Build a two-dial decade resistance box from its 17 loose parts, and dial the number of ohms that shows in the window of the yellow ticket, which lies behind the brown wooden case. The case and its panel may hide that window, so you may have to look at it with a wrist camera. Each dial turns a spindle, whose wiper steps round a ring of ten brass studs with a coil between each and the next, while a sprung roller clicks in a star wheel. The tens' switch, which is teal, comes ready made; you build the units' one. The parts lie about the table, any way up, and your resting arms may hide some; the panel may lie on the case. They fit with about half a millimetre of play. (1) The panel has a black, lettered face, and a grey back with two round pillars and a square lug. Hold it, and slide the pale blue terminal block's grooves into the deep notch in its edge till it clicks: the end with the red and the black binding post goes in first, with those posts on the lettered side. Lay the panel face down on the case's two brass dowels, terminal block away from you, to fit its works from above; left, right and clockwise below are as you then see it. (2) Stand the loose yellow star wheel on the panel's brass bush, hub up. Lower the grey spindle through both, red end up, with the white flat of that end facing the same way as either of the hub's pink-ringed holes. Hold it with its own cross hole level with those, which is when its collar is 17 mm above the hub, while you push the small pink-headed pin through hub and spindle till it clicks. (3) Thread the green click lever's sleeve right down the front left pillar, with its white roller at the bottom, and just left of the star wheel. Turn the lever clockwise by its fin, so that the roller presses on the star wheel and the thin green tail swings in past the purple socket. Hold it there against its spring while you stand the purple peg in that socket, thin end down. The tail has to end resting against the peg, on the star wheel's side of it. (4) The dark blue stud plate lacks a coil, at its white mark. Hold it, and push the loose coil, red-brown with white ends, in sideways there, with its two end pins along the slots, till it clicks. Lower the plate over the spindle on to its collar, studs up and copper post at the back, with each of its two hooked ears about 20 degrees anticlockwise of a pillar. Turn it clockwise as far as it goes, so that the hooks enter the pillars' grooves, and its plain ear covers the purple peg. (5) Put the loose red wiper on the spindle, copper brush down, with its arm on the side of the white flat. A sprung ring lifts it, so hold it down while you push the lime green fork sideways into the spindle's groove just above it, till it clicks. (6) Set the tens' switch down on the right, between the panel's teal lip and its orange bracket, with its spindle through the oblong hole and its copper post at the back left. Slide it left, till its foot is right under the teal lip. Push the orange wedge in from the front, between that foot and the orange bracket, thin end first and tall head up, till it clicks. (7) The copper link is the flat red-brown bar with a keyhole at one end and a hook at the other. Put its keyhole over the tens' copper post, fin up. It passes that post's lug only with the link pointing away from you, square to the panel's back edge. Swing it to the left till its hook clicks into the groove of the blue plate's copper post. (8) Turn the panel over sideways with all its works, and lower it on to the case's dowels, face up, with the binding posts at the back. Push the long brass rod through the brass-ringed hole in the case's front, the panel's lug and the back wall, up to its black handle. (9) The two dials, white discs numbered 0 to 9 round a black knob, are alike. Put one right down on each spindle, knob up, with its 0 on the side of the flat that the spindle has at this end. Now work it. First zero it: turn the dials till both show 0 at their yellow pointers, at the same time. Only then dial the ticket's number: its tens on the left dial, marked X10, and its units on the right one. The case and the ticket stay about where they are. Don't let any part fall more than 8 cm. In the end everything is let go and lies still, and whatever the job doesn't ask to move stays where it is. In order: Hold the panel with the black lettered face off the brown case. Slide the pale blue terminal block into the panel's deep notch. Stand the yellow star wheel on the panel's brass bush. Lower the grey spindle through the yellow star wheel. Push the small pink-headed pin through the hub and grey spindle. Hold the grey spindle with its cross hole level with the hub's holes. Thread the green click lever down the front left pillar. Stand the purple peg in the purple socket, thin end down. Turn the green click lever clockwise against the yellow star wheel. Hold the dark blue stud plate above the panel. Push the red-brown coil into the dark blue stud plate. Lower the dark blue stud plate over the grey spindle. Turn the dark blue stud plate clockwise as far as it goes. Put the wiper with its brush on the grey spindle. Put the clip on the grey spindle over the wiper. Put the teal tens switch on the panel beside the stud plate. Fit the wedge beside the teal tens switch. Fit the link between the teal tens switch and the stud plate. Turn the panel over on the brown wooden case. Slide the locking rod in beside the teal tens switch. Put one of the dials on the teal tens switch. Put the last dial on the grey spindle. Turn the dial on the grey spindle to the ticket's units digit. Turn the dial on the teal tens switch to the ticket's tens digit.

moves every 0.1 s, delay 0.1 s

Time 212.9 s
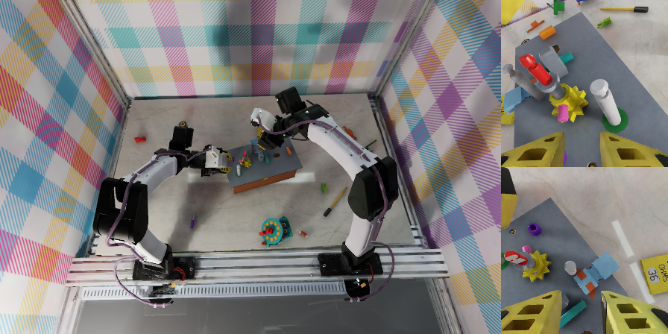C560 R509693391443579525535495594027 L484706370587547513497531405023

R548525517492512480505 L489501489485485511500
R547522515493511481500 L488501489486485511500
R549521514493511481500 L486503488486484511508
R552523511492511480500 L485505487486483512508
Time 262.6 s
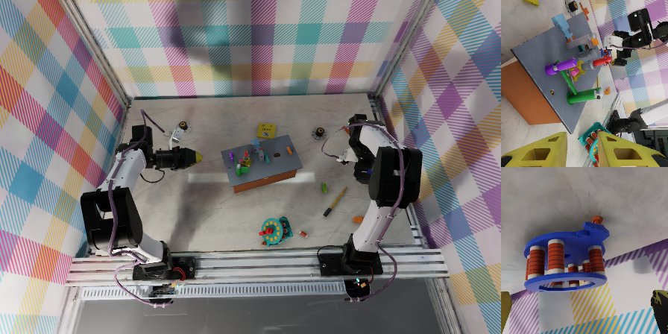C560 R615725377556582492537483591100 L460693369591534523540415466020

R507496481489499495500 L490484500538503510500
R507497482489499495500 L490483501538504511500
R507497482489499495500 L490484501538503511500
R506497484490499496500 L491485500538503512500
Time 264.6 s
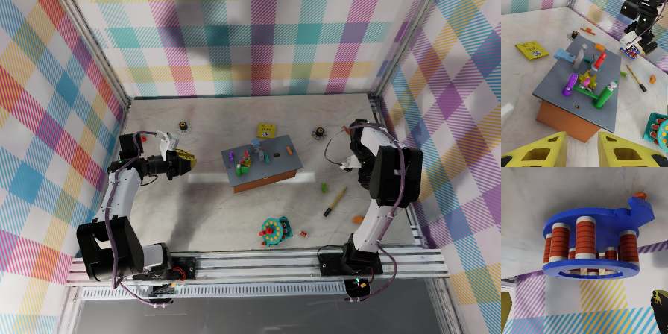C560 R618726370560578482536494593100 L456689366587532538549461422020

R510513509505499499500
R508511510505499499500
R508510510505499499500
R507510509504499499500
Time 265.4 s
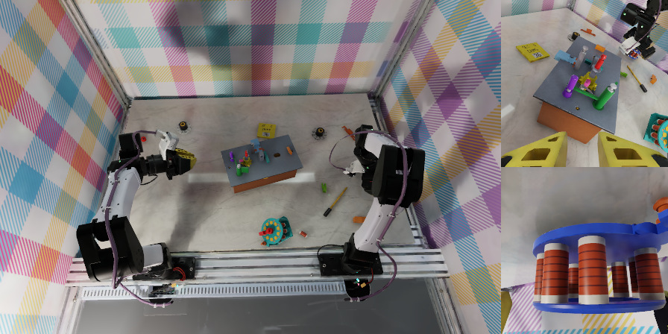C560 R622732368560578482536494593098 L456688367587532538549461422020

R505505509504500498500
R503504509504500499500
R502503509504500499500
R502502509504500499500
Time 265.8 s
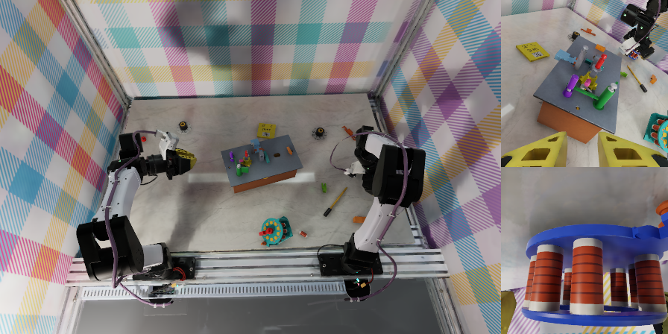C560 R623733368560578482536494593093 L456688367587532538549461422020

R502502509504500499500
R502502509504500499500
R502501507503500499500
R501501505
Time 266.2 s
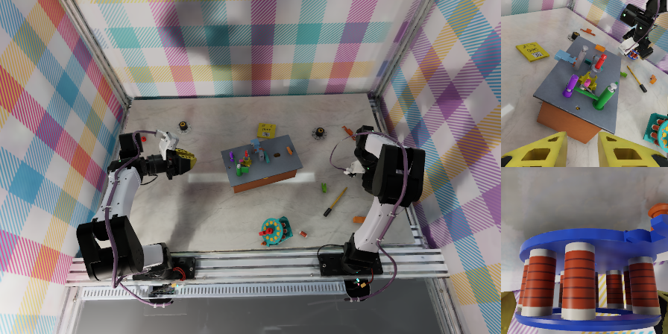C560 R623733369560578483535493593093 L456688367587532538549461422020

R501500504
R501499502
hold
R501498501
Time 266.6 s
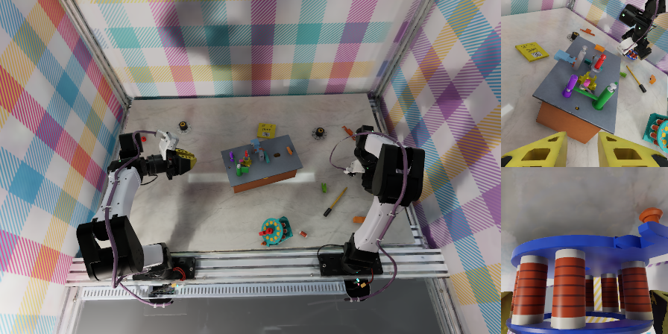C560 R624734370560578484535491593093 L456688367587532538548461422020

R501498501
R501498501
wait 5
R500499501500500500460
R500499501500500500460
R500499501500500500460
R500500500500500500460
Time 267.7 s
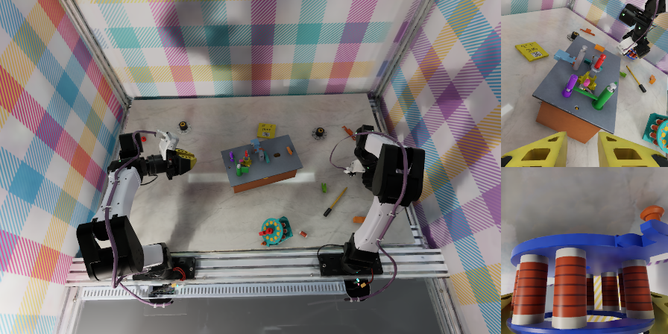C560 R624733370561578485535491593078 L456688367587532538548461422020

R499500500500500500460
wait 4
R499496500
R499492501
R498486501
R497480500
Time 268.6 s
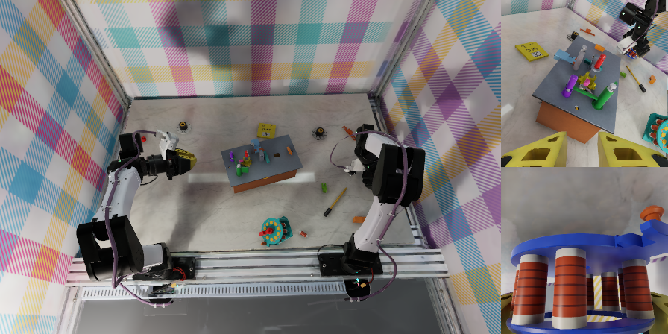C560 R624732372561578485535490593078 L456688367587532538548461422020

R490477501503500503490
R484474504507500505490
R473473509513501508490
R462472517519502512490
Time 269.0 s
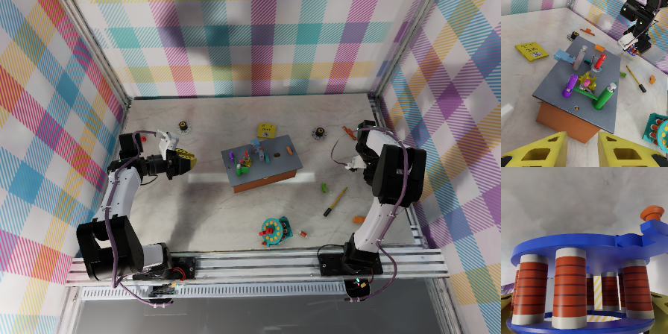C560 R623728373560579487536489593078 L456688367587532538548461422020

R454475521522502516490
R451479522523503519490
R462485514518503516490
R461485515518503517490
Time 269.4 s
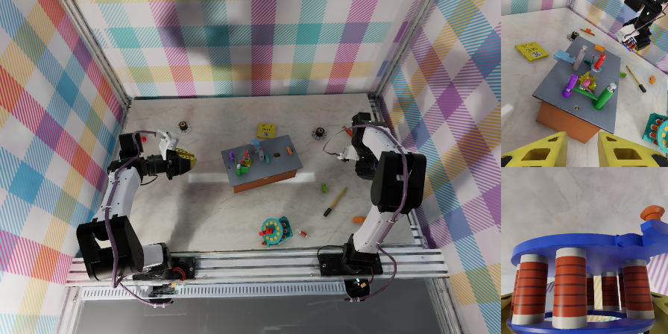C560 R613722379552585501537477590078 L456688367587532538548461422020

R458483518519503518490
R462484517518502516490
R457481520519501518490
R455478523521501520490
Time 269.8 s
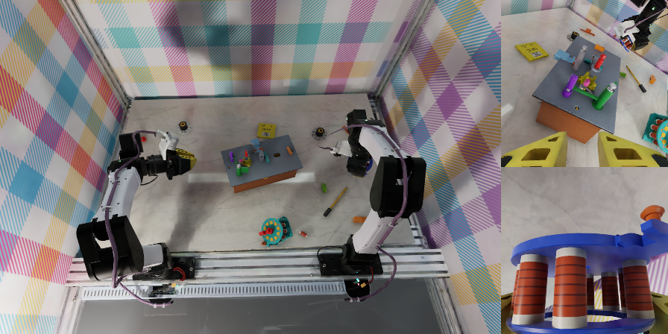C560 R604721382542590509542472587078 L456688367587532538548461422020

R459479522520501518490
R455476523520501520490
R452474525521501521490
R456475524520500520490
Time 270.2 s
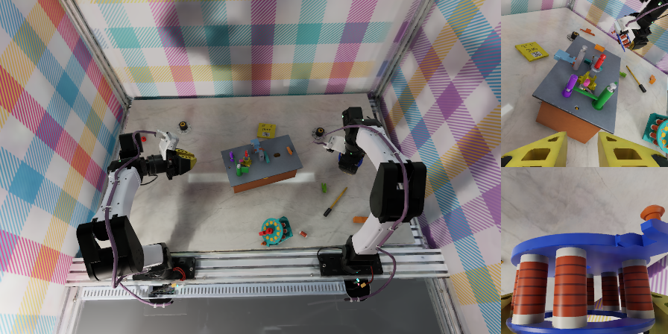C560 R594718384531594517546470583078 L456688367587532538548461422020

R453471524521500521490
R450468523521499523490
R453469521519499522490
R449467520519498523490
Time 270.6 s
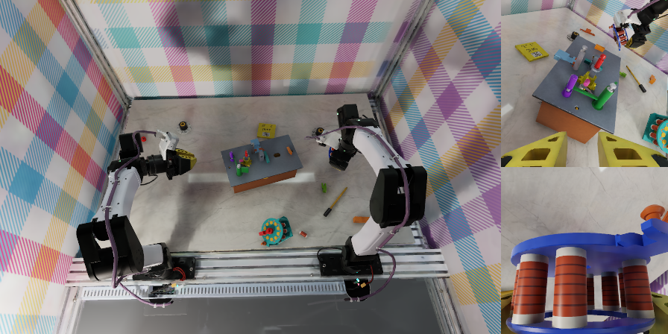C560 R584714387518595527550467580078 L456688367587532538548461422020

R448465519519498524490
R450464518518498523490
R447461516518497525490
R446459515517496526490
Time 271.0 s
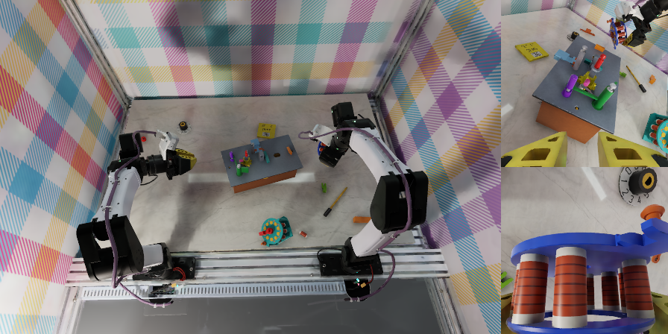C560 R573710389504594535554469578078 L456688367587532538548461422020

R448459514517496525490
R446456512516495526490
R444453510516494527490
R447454508515494526490
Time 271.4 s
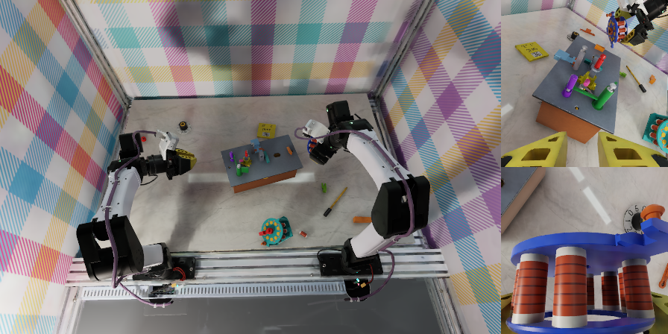C560 R562705390489591541558473577078 L456688367587532538548461422020

R445451505515493527490
R444449503515493528490
R447451502514492527490
R446451498513491528490
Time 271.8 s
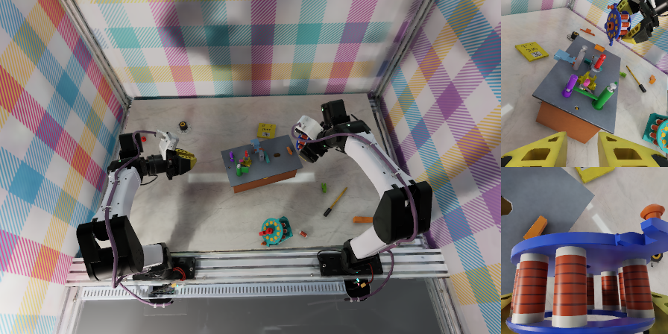C560 R550699389472585545559478578078 L456688367587532538548461422020

R446452494512490528490
R449454492511490527490
R448455487510489527490 L506498499497500499500
R449458483508488528490 L511497498494500498500
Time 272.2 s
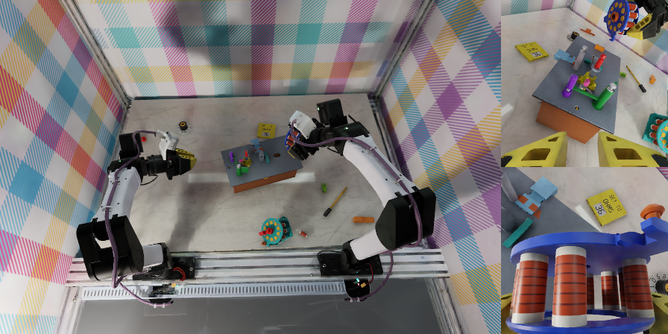C560 R539691387456576547558484580078 L456688367587532538548460422020

R453463483507488526490 L513496497494500498500
R453463480507486527490 L520493495491499497500
R451462477507485528490 L526491494488498497500
R457463478507486525490 L523491495490498497500
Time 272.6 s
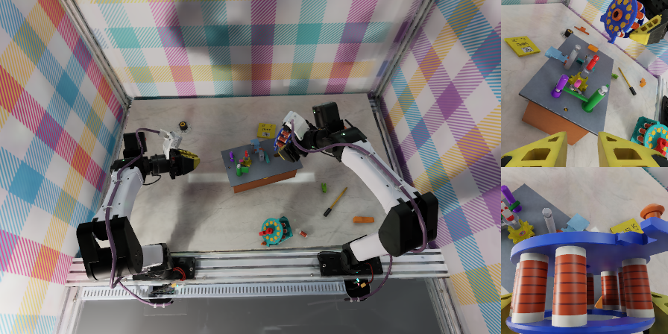C560 R528687383441568544555494584078 L460688366589532534546451426020

R456465474506484526490 L526489492487496496516
R456467471506483527490 L530489491483495495516
R463471473506485524490 L526491491486495496508
R465475471506484523490 L527490489484495495517
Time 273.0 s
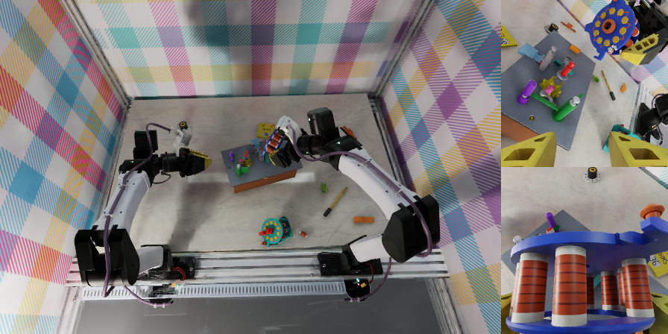C560 R519686376428559536547503588078 L470683363591531528542439433035

R467478470507484524490 L527489489482493494516
R473477474507486521490 L520492493486493496509
R474478473507485520490 L522490491486494495517
R476475473508485520490 L521489492486493494517
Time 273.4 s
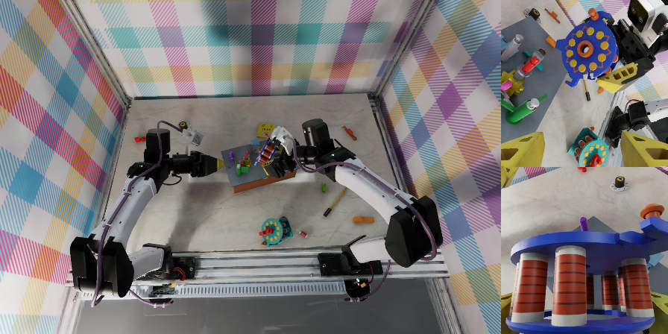C560 R513689370419551529539511591078 L479680358593530523538426445055

R480475475508487518490 L516492495490493496509
R482476474507487517490 L518492494492494496517
R484473477507488517490 L516492497494494496516
R485475477507488516490 L516494498495494496508
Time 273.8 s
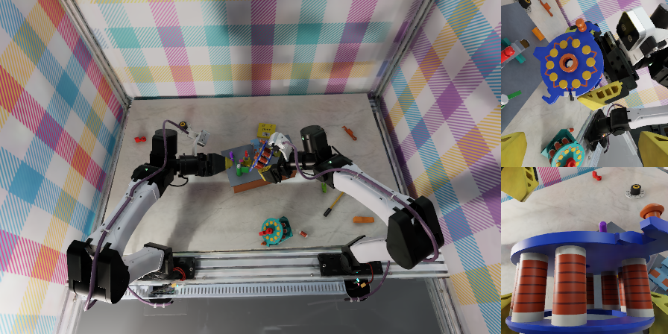C560 R510691365414545524533514593078 L485677355594529521535417457079

R486476478507488514490 L515496500498495497517
R488475480507489513490 L512497504500494498517
R489475481507490513490 L511498506502494498509
R490476481507490512490 L510500506503495499500
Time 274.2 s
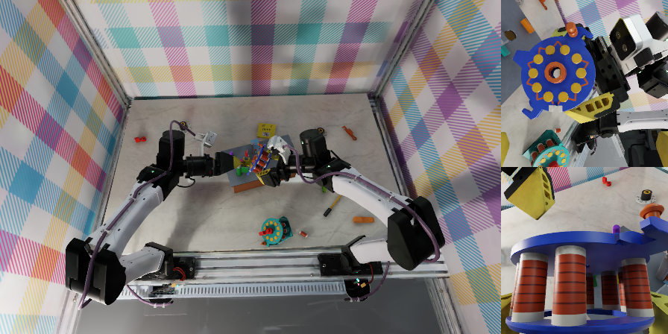C560 R508691363411541521529516594078 L490676354594527519533413463100

R491476482507491511490 L507501507503495499500
R492475484507491511490 L507502508503495500500
R493475485507492510490 L508504508503495500500
R494476485507492510490 L509506508503496500500
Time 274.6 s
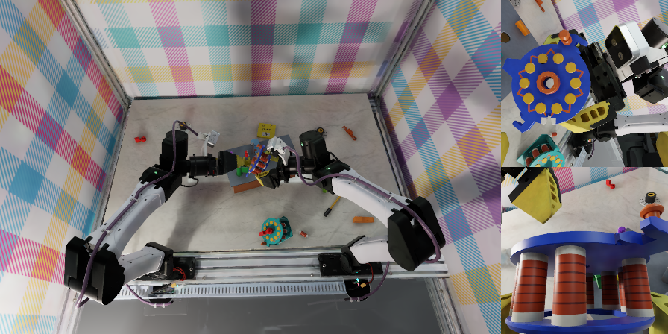C560 R507691362410539519528516595078 L492676354594527520532413463100

R494477486506492510490 L507505508503496500500
R494477486506492510490 L504505507503496500500
R494478488506493509490 L502504506503496500500
R494483492505495507490 L502503506504496500500
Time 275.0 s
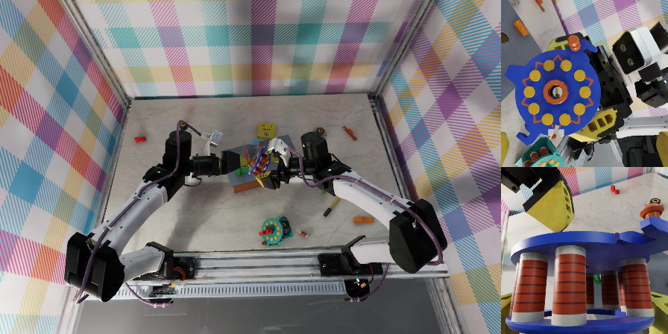C560 R507689360408535517524516596078 L494676355594527520532413463100

R496489496504497504490 L502504505503496500500
R498495499502498502490 L502504505503496500500
L501503504503497500500
L500499504503498500500
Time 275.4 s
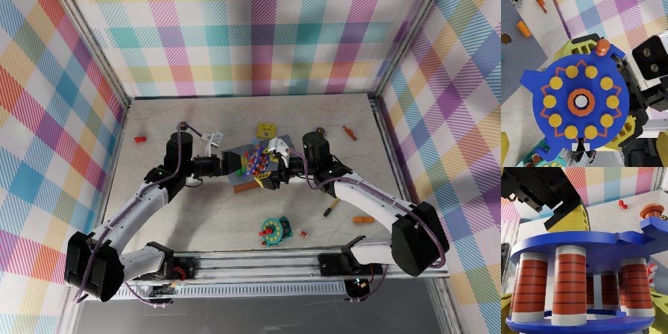C560 R505685358406530515519513597078 L494678355594527522533413464100

R501502502 L500497503
R501502502 L500498501
R501502502
R501502502
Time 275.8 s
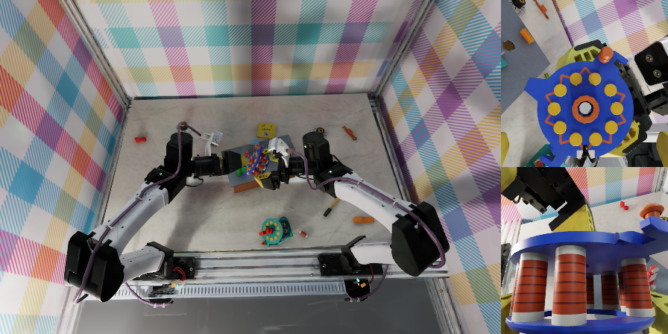C560 R505684358405529514519513597078 L494677356593526524534414462100

R501502502
R501502502
R500502501
R500502501
R500502501 L505500500
R501502502 L511501502
R500502501 L515503503500499500500
R500502501 L515503506
R500502501 L513500508501497500500
